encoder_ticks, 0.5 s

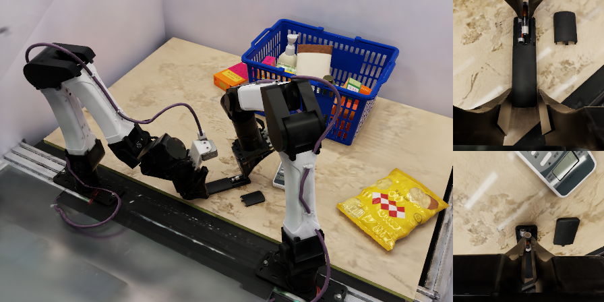R joints 50 108 75 -57 16 90, 228 -53 39, 20 -18 -96, -65 -76 1, 9. L joints -78 81 20 19 -32 -24, 133 28 19, 63 -52 -57, -64 -77 -1, 38. Camera -598 -443 950, 65 35 -68, 48 -88 0
2620,3274,2903,1395,2235,3077,9,1157,2969,2275,2270,1688,1780,38

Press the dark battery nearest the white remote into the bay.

2638,3294,2904,1395,2234,3095,0,1157,2969,2275,2270,1688,1780,0
